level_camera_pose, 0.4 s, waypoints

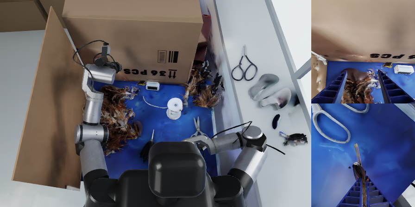R 197 1212 232, 19 97 14, 61 -1 -79, 8. L -233 966 684, 1 70 71, 100 0 -1, 59. Camera 1275, 0 90 43, 100 0 0
R549803308519597514561499421008 L442742421501570571600500499059

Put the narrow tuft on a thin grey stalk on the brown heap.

R535799323513596526590500456000 L442742421501571571600500499059
